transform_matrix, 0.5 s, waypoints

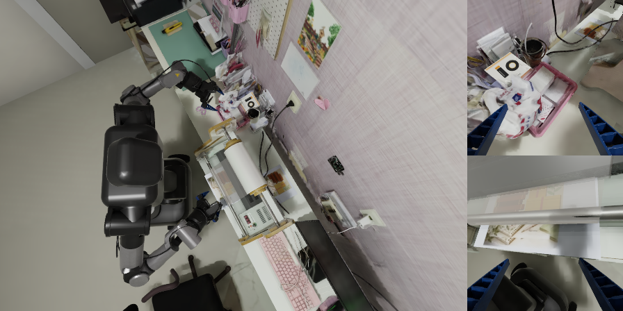R 270 -132 158, 38 54 -75, 52 -80 -31, 101. L 330 413 217, 72 -31 -62, -39 -92 0, 101. Camera 379 -209 1426, 1 24 -97, 100 -6 0
right matrix: 0.769 0.517 0.377 0.270 0.271 -0.797 0.539 -0.132 0.580 -0.312 -0.753 0.158; gripper: 0.101
left matrix: 0.574 -0.392 0.719 0.330 -0.242 -0.920 -0.308 0.413 0.782 0.003 -0.623 0.217; gripper: 0.101

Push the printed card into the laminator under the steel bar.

right matrix: 0.772 0.532 0.348 0.252 0.289 -0.782 0.553 -0.100 0.566 -0.326 -0.757 0.156
